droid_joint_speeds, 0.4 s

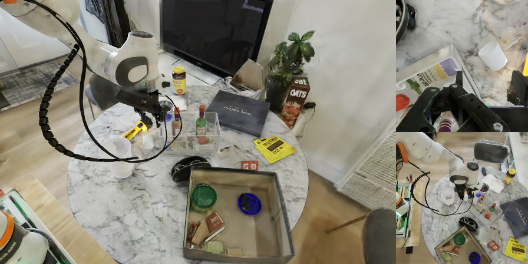R joints 7 16 -2 -127 4 143 -12, 540 48 168, -3 3 -100, -21 98 4, 64. Camera 133 -465 742, 59 41 -70, 59 -81 3

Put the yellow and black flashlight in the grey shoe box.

[0.28, 0.18, 0.07, 0.12, -0.05, 0.08, 0.56, 0.28]
